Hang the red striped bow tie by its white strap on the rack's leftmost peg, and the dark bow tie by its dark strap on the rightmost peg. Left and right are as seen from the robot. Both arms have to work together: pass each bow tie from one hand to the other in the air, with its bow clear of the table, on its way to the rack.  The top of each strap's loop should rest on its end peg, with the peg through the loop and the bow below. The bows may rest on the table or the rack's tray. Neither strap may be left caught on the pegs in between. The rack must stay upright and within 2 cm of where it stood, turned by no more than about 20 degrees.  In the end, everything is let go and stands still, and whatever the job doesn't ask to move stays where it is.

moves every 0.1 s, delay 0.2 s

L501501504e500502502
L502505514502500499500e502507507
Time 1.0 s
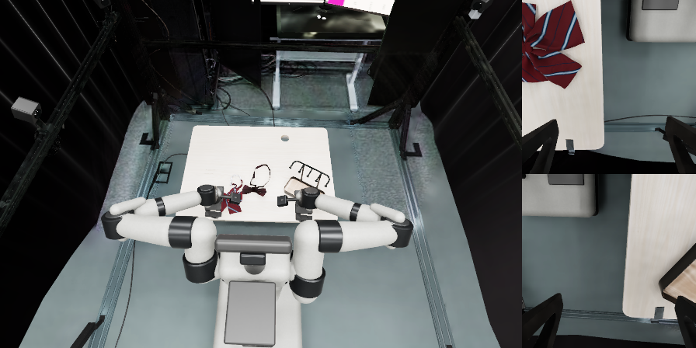C559 R544786370500600498503502600089e596697317 L451785375498600499498499400089e397697325

L508508531505500497500e504514514
L512511546507500495500e507522521
L520512556508500493500e510529526
L527513564509498490500e515535530
L533513569510496488500e520540531
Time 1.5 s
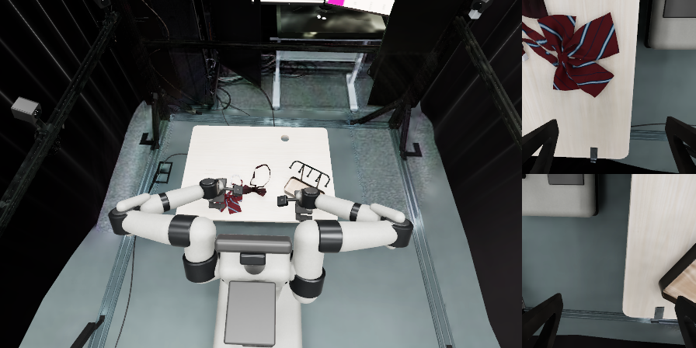C559 R544786370500600498503502600089e596697317 L455787390503600508498508400089e399703330

L537512572510495485500e525543530
L540512570509493482500e530545528
L539513565507490481500e534546525
L537516558504488479500e538545521
L535520550502486478500e540542517
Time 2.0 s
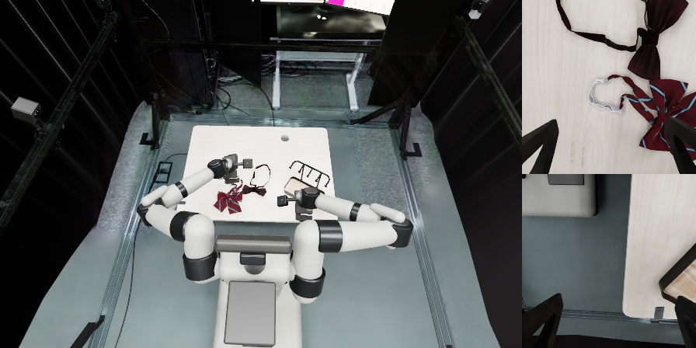C559 R544786370500600498503502600089e596697317 L472791427525593527512525404089e411722344

L530525540500485479500e540538513
L529529528498485479500e539533509
L526531519496486480500e537528506
L522531511495487483500e533523503
L519528505495489486500e528518502
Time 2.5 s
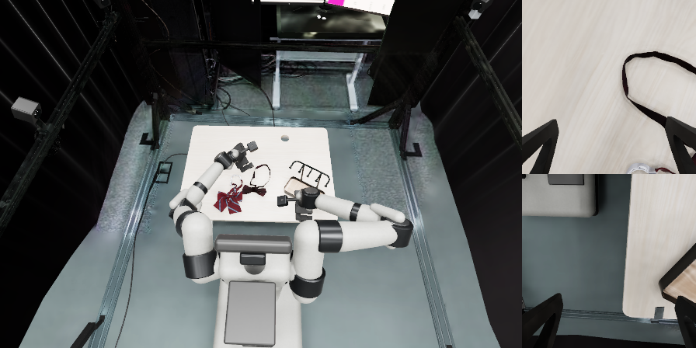C559 R544786370500600498503502600089e596697317 L486800450548579539544516412089e430741351

L518522501496492489500e521513501
L511514500497495494500e513507500
L505506499499498498500e505503500
hold
L498501500
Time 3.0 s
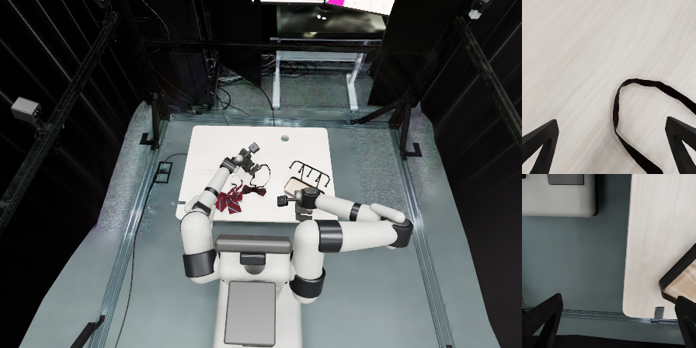C559 R544786370500600498503502600089e596697317 L494811452556572541558501419089e441748352

L499502499
L499502499
hold
L504510500500502500460
L506517501500503500460
L507519500499503500460
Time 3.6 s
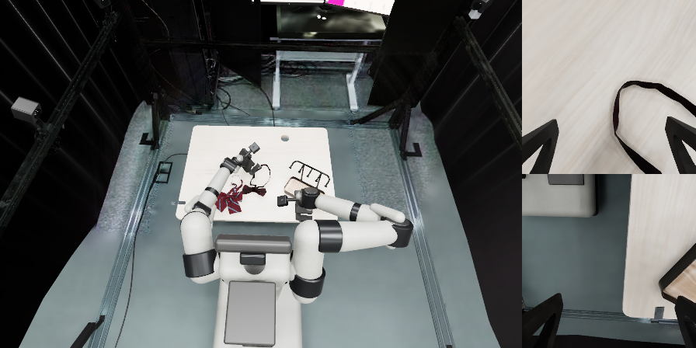C559 R544786370500600498503502600089e596697317 L494811452557571541558501419082e442748352

L507510502499503499478
L506506503500502499494
L504503505
L504504503
L504504501
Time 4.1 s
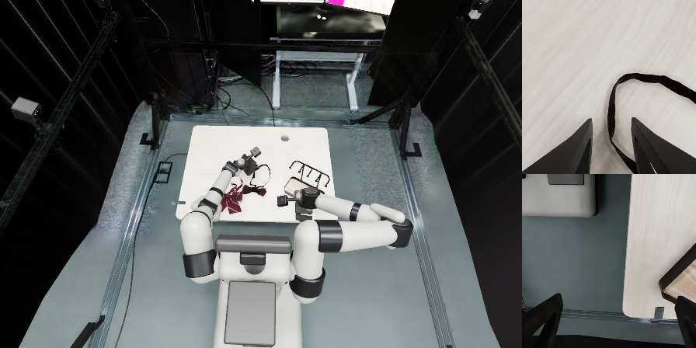C559 R544786370500600498503502600089e596697317 L496820452558571539555500417032e448747354

L504502502
L503502502
L503502502
L503502502
L502500501
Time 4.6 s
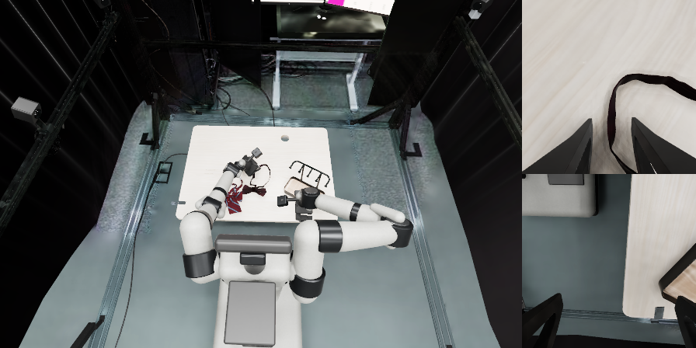C559 R544786370500600498503502600089e596697317 L497823453558571539556500417032e452745356

L502498501
hold
L501498501
hold
hold
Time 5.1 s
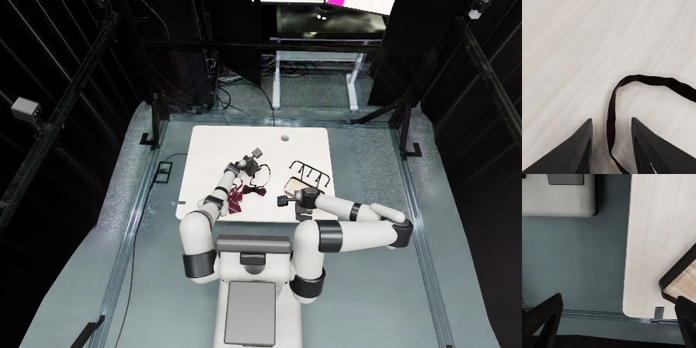C559 R544786370500600498503502600089e596697317 L497823453558571539555500417032e454744357

hold
hold
hold
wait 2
L500499500500501500468
L500499500500501500468
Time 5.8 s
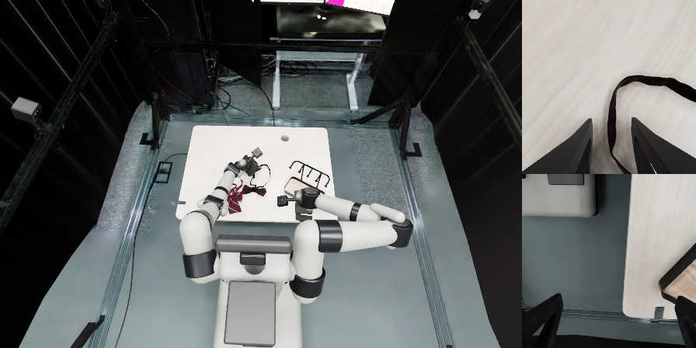C559 R544786370500600498503502600089e596697317 L497823453558571539555500417032e454744357

L500500501500500500483
hold
L500503498
L500502498
L500487496
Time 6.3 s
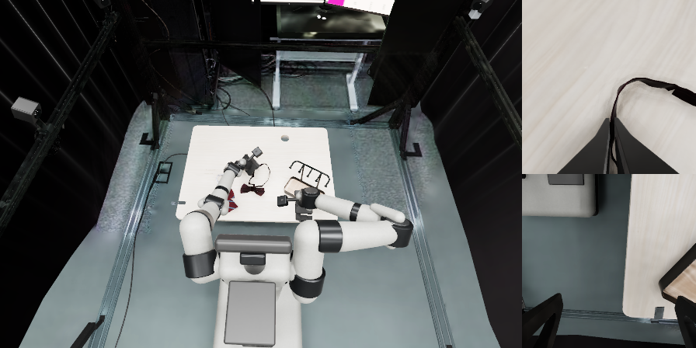C559 R544786370500600498503502600089e596697317 L497822454559571539555500416004e454744357

L501472494
L491480498
L485491506502498502497
L493501502
L498502499
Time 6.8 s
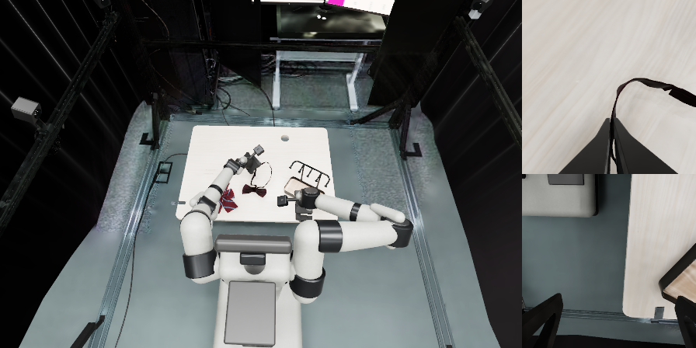C559 R544786370500600498503502600089e596697317 L499814452560571538553500415003e446744355

hold
L498502500
hold
hold
hold
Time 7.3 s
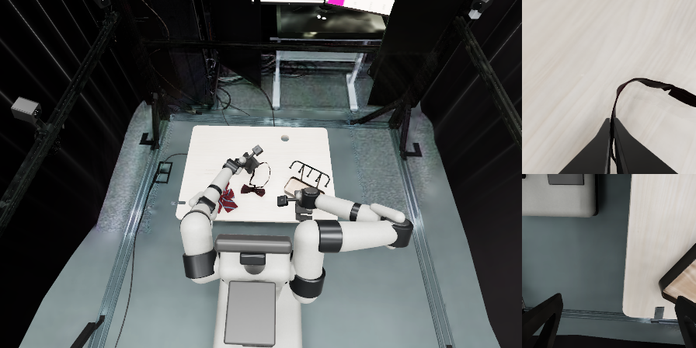C559 R544786370500600498503502600089e596697317 L498815452559571538554500416003e445743355

L498497503502500501497e498499500
L491488508508502503497e490498498
L482476514516504505497e478497494
L477464514522506507497e467494491
L478456508526508507497e459490487
L483450496528510505497e454485484
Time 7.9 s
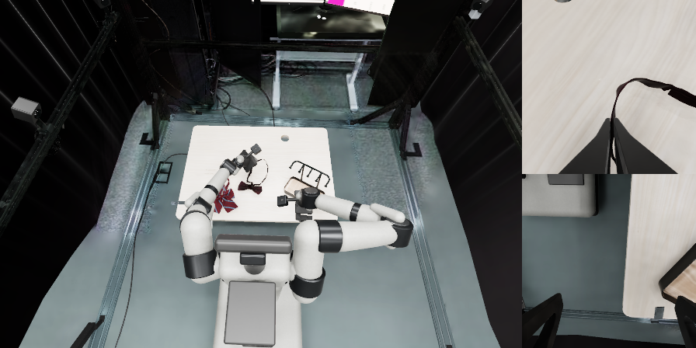C559 R544786370500600498503502600089e596697317 L494810455557567547551515415003e439743353

L489449480527512503497e451479480
L494453461523513500497e450475475
L497457446519513495497e452470472
L498461435515512491498e456466470
L496463430510509489498e461464468
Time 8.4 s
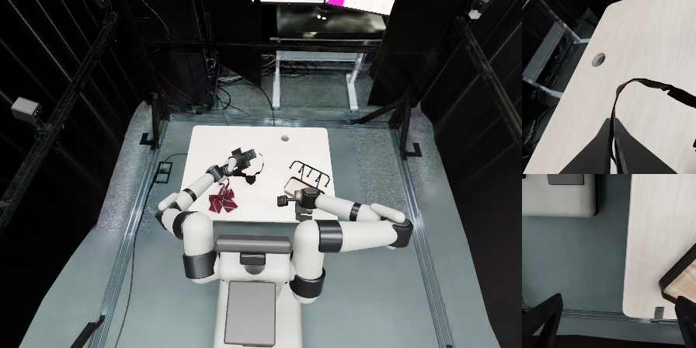C559 R544786370500600498503502600089e596697317 L491782442571538559534556424003e415733343

L494463432505506487498e467463468
L492463439502504486498e474465471
L490468451501501488498e481469475
L491474465500500490498e487476481
L494483480500500494498e493485488
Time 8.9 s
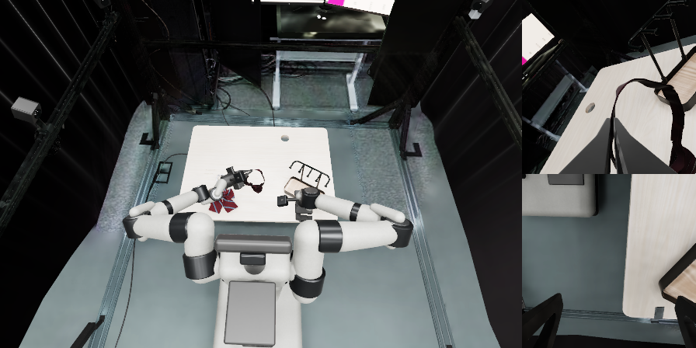C559 R544786370500600498503502600089e596697317 L490766411583516554538554425003e399719331

L496492493e497493495
L499497498
L501499499
L501498499
L501498499
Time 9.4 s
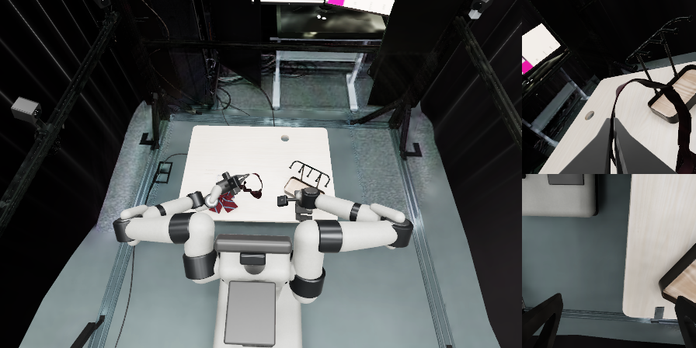C559 R544786370500600498503502600089e596697317 L487761404584511554542551425003e396713326

L501498499
hold
hold
hold
hold
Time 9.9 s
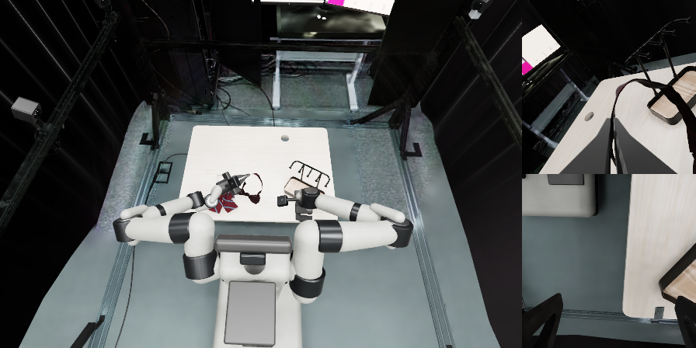C559 R544786370500600498503502600089e596697317 L487761403584510553542551425003e396713326

hold
hold
hold
hold
hold
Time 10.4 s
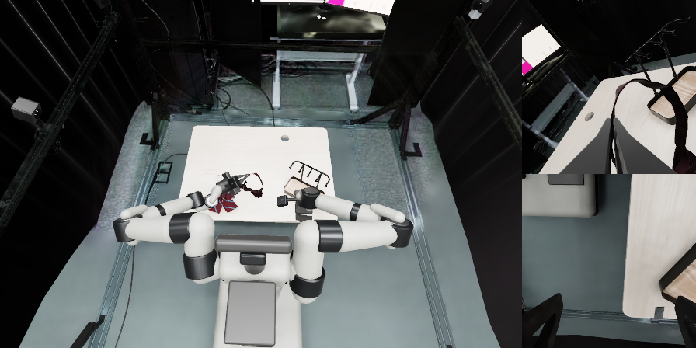C559 R544786370500600498503502600089e596697317 L487761403584510553542551425003e396713326

hold
hold
hold
hold
hold
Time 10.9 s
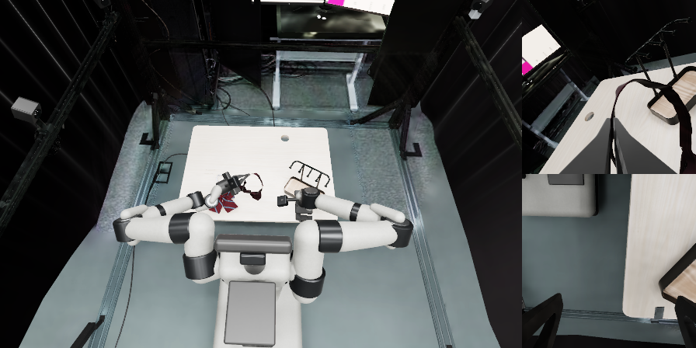C559 R544786370500600498503502600089e596697317 L487761403584510553542551425003e396713326

hold
hold
hold
hold
hold
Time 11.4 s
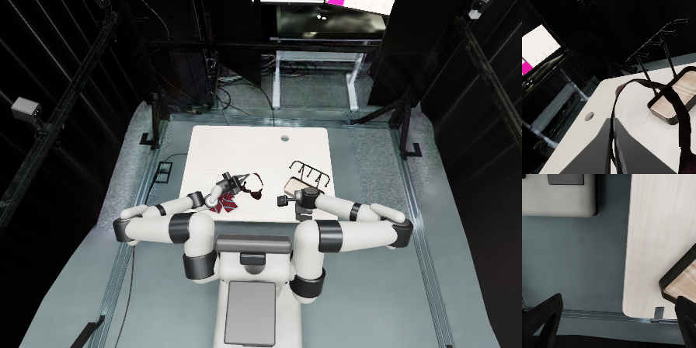C559 R544786370500600498503502600089e596698317 L487761403584510553542551425003e396713326

R483489510497504501460
R467477521495507501460
R454469529495507502465
R453470526494507503486
R454471525493508503500
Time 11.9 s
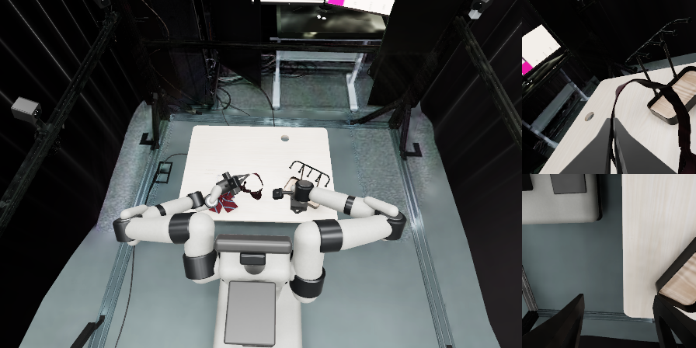C559 R537781376499600493511507599048e592700325 L487761403584510553542551425003e396713326

R454470526494508502500e461491539
R454469525494508502500e457486535
R454468525494508502500
R454469525494508502500
R454470524494508502500
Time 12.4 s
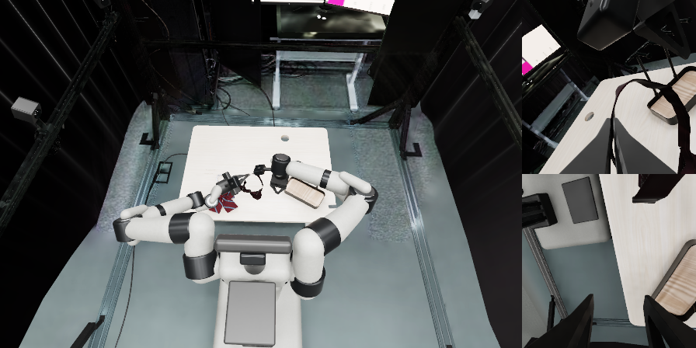C559 R517767390493598482527519595039e575698345 L487761403584510553542551425003e396713326

R459475519495506502500
R467481514496505502500e461479509
R475487509496504501500e467480505
R487492508
R487500503500500500500
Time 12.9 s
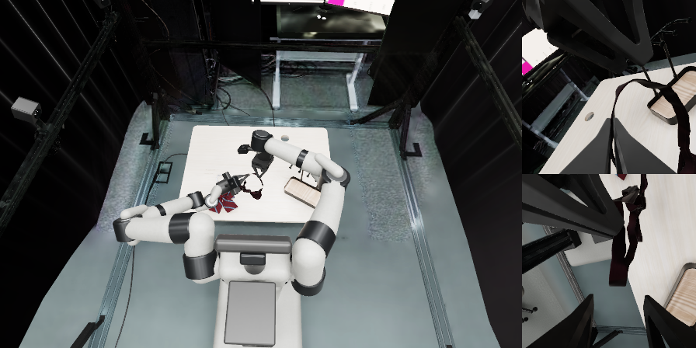C559 R499755401487595473538530587039e556691354 L487761403584510553542551425003e396713326

R487507500498501501500
R489507499
R495508498e493497500
R498507498e495495499
R499507499
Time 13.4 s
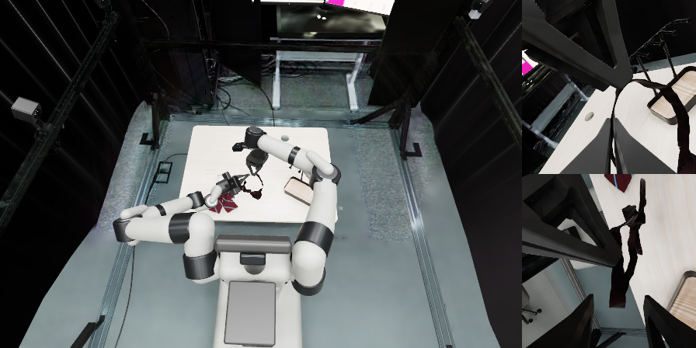C559 R494756402486595472539531586039e549690356 L487761403584510553542551425003e396713326

R498505500
R497505499
R497507498
R497506497
R497506497e496496499
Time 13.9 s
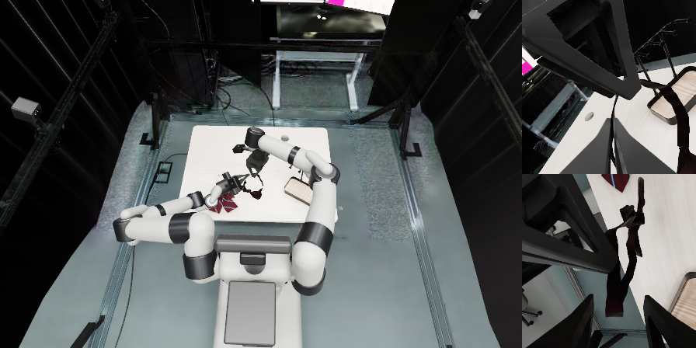C559 R494759402486595473540531586039e548689356 L487761403584510553542551425003e396713326

R497503498e496494499
hold
R499498503
R499499502
R499499502
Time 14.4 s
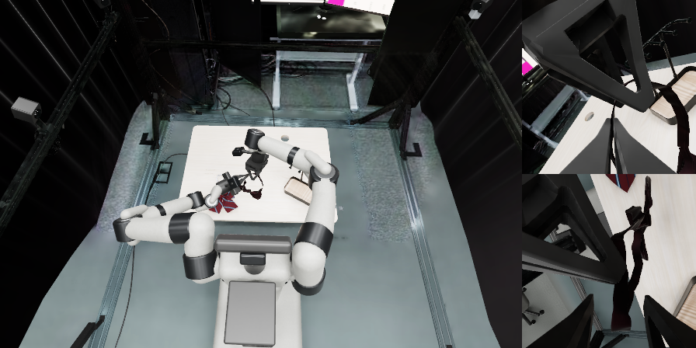C559 R493761400486595471540532586039e548689356 L487761403584510553542551425003e396713326

R499499502
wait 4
R500500500500500500461
R500500500500500500461
R500500500500500500476
R500500500500500500488
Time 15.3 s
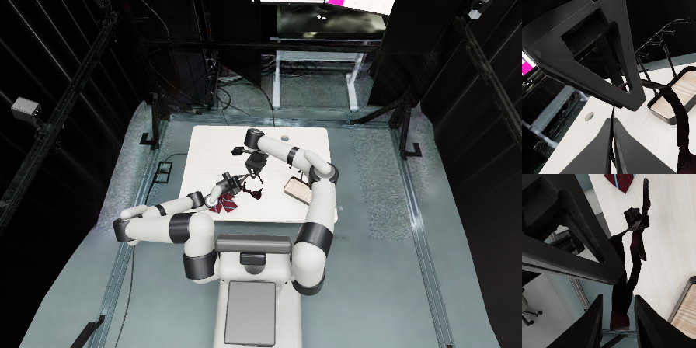C559 R493761401486595472540531586019e548689356 L487761403584510553542551425003e396713326

R500500500500500500488
R500500500500500500488
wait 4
L500500500500500500530
L500500500500500500530
L500500500500500500522
hold
hold
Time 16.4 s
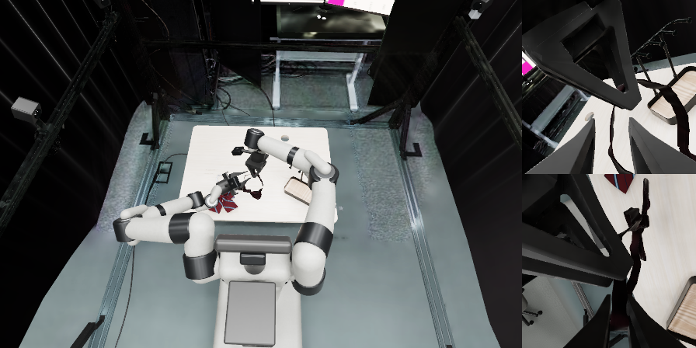C559 R493761401486595472540531586013e548689356 L487761403584510553542551425029e396713326

hold
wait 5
R509501505
R517502510
R529503506501501498490
R539504501501503498490
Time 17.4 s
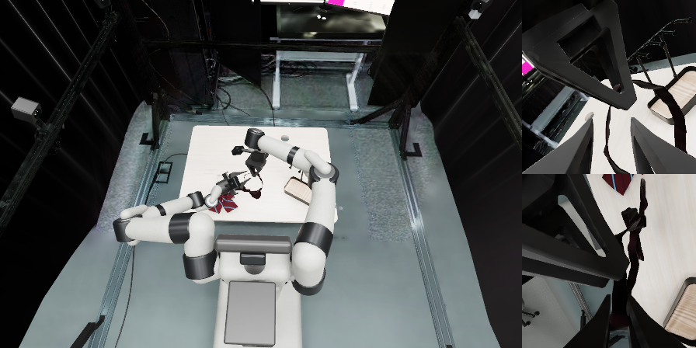C559 R494761402486595473538530587013e549689355 L487761403584510553542551425031e396713326

R541504496502503498490
R540504494503503498490e530491486
R538505490502503498490e527490485
R539503491503503498490
R538500493504502498490
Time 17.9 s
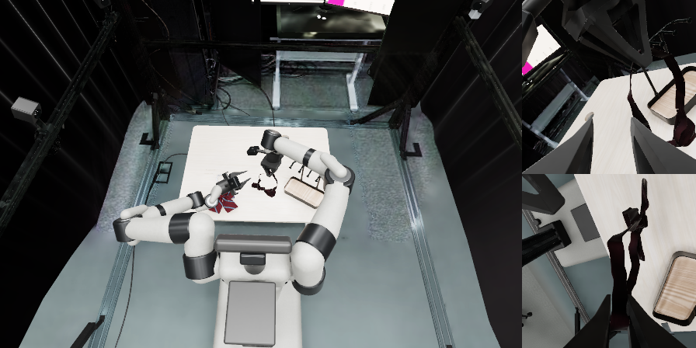C559 R511763402489597478542525587013e560686351 L487761403584510553542551425031e396713326

R539502490503502498490
R539503489502503498490
R539503489502503498490
R539503490503503498490
R539502490503503498490
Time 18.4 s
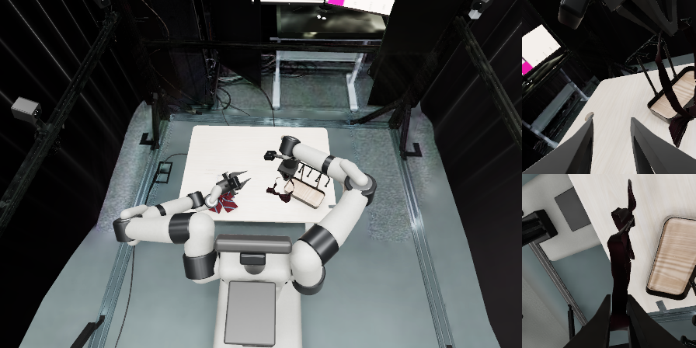C559 R529763398492599485545517587013e572683341 L487761403584510553542551425031e396713326

R539503489503503498490
R539503489503503498490
R539503489503503498490
R539502490504502497490
R536501491503502498490
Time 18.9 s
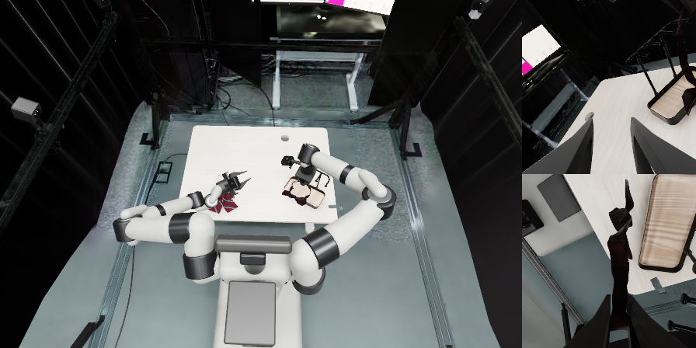C559 R547765393495599491549510587012e582680330 L487761403584510553542551425031e396713326

R524501493502502499490
R519501494502502499490
R517502493
R519502493501501499490
R516502493
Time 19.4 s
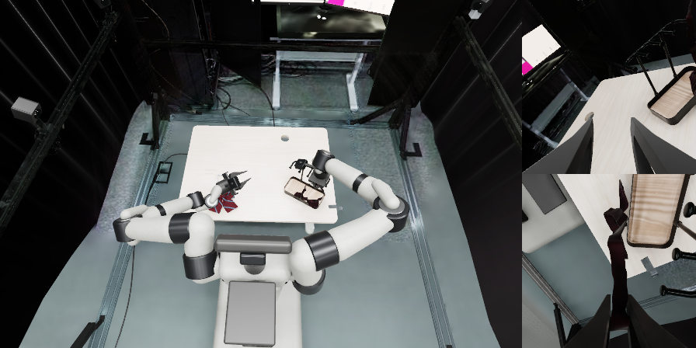C559 R561765390498600497551503586012e587678321 L487761403584510553542551425031e396713326

R511501494500501499490
R509501495
R508501495
R507502495500501500490
R507502495
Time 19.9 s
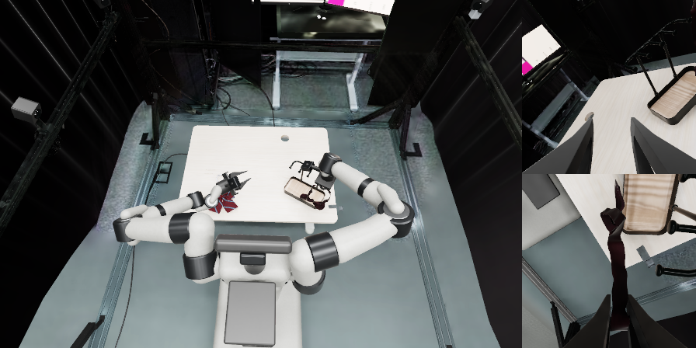C559 R566765388500600499552501585012e588677317 L487761403584510553542551425031e396713326

R506502495
R506502494
R505502495
R503501496
R501501496
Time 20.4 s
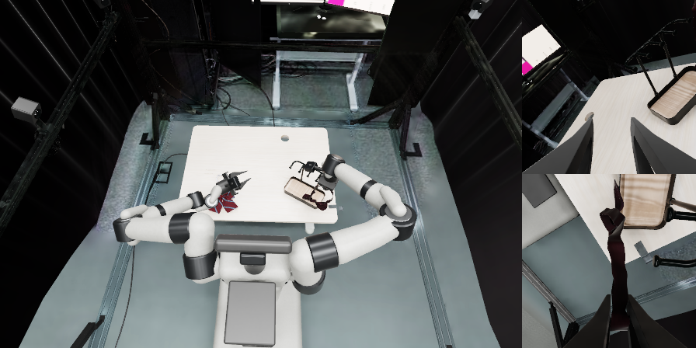C559 R569765388500600500553500585012e589677316 L487761403584510553542551425031e396713326

R501502496
R501502496
R501502496
R500501496
R499501497
R499501498
hold
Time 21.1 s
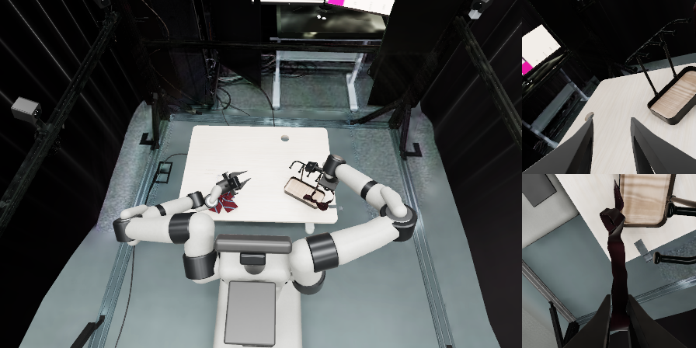C559 R570765387500600500553500585012e589677315 L487761403584510553542551425031e396713326

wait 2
R508504507501501500490
R515508514501502500490
R518508519
R513505521
R507502522
R508502521
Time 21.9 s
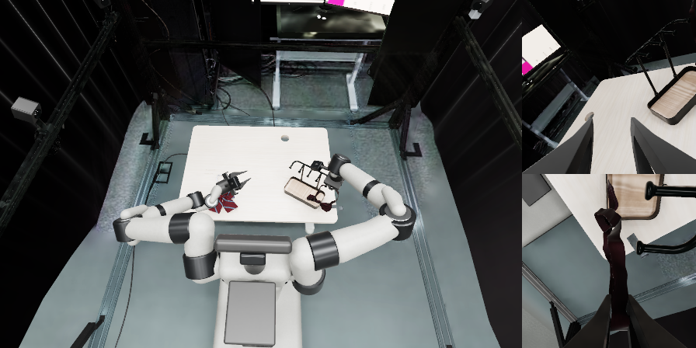C559 R576768391500600499555500583012e589678317 L487761403584510553542551425031e396713326

R505505517501500502490
R501508515503500504490
R497512509503500504490
R496512506502500503490
R496509506502500503490
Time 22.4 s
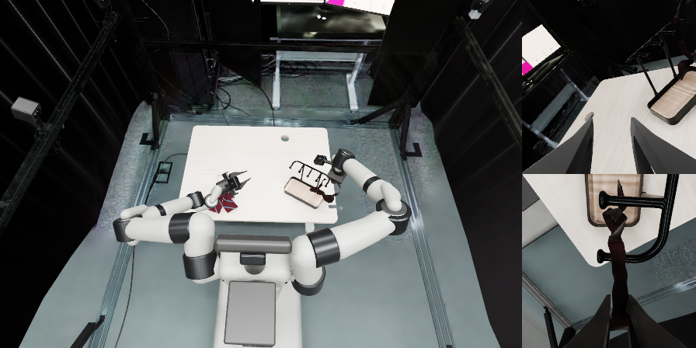C559 R579771398497600501555501584012e589681321 L487761403584510553542551425031e396713326

R498505507503500502490
R497503506
R497504505
R496504506
R496504506
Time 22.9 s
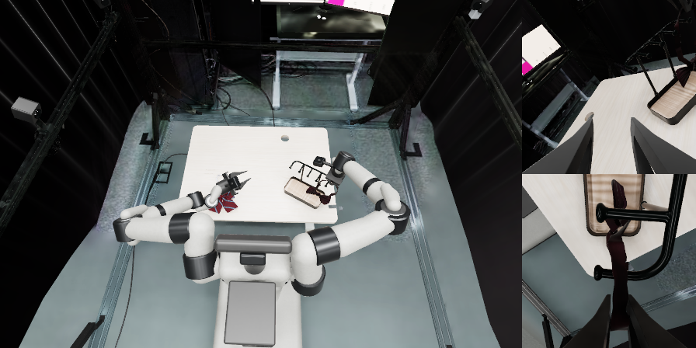C559 R578774399494600503555501584012e589684322 L487761403584510553542551425031e396713326

R495504506
R496503506
R497501505
R498499505
R499499505
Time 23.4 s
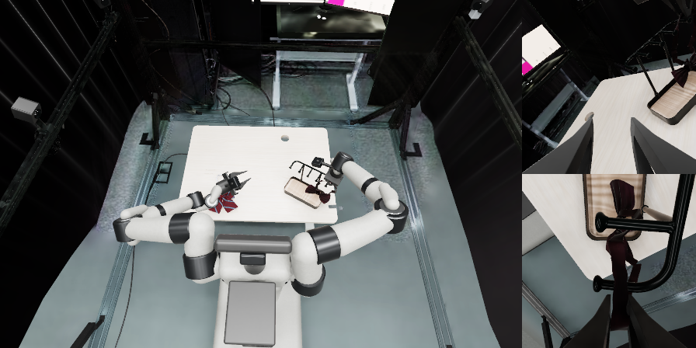C559 R577777400494600503554501584012e589685323 L487761403584510553542551425031e396713326

R499499505
R499499504
R499500502
hold
hold
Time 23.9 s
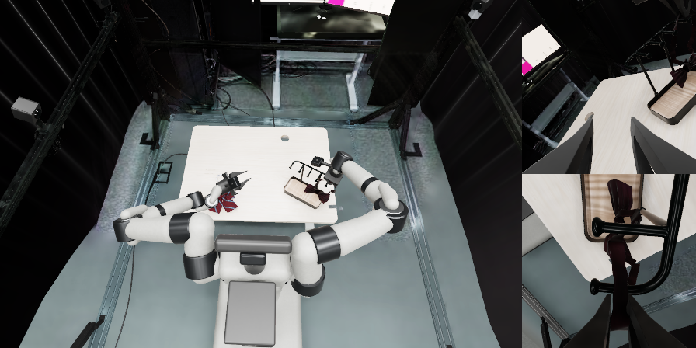C559 R577776401494600504554500584012e589685324 L487761403584510553542551425031e396713326

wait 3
R501500500500500501514
R501500500500500501511
R500500500500500500509
hold
hold
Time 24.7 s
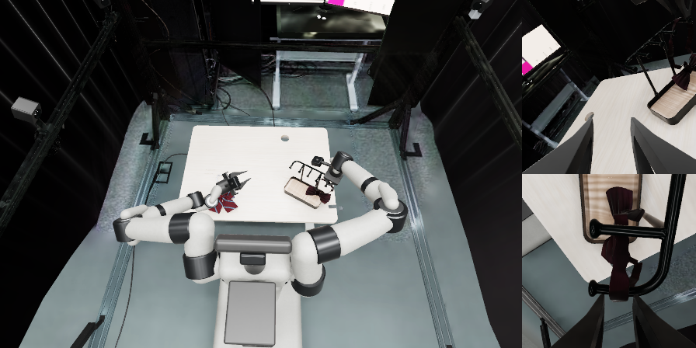C559 R577776401493600504555500584022e589685324 L487761403584510553542551425031e396713326

hold
R500481500
R500462500
R501449501
R503449501
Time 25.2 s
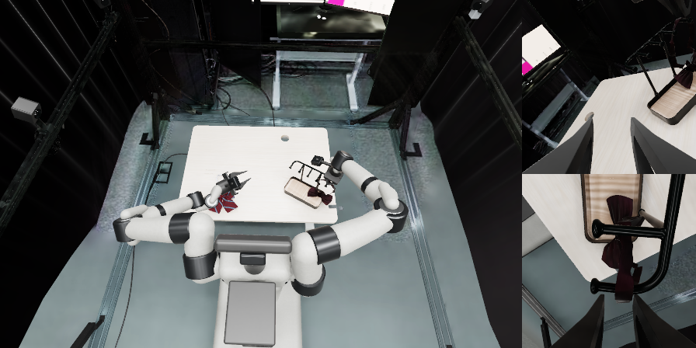C559 R575771401493600503554501584022e589683323 L487761403584510553542551425031e396713326

R503470500
R502489500
R502501497
R502503496
R502502496
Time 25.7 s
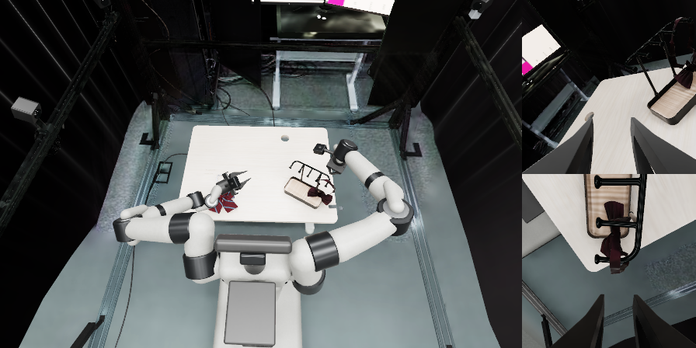C559 R576757403493600506554499584022e588677319 L487761403584510553542551425031e396713326

R502502496
R502502497
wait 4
L501501500e500501501
L503505500502503504500e502502503
L505511500505507508500e503503506
L507517501507511513500e505503510
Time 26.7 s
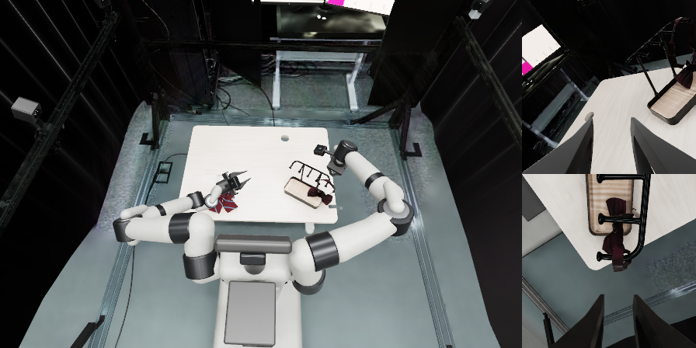C559 R576757402493600505555500584022e588677319 L487761403584510553541552425031e396713327

L507522502508514516500e507504512
L508526501509517520500e509504515
L504533503510518523500e510504517
L499538506511519526500e512504519
L492544509510519530500e514504520
